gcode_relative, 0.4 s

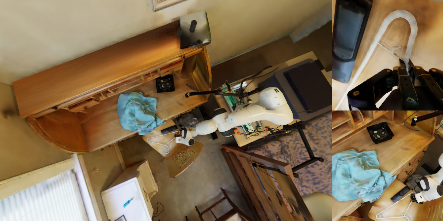R 655 20 -340, 33 -20 -92, -36 88 -32, 8. Camera 720 -140 1063, -6 -14 -99, -93 37 0

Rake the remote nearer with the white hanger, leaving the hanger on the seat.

G91 G1 X0.9 Y0.5 Z1.1 A-0.1 B0.0 C0.1 S0.2
